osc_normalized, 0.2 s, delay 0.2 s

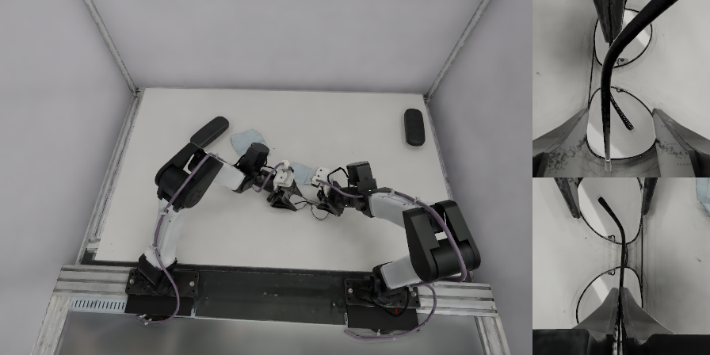R 254 -142 29, 26 71 -65, 93 -36 -2, 3. L 272 -72 18, -32 -91 -25, -94 33 0, 50. Camera -182 -12 960, 49 4 -87, 5 -100 -2

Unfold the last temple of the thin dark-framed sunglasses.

[-0.011, -0.003, 0.033, 0.170, -0.071, 0.001, 1.00, -0.003, -0.002, 0.000, 0.000, 0.000, 0.000, 0.85]
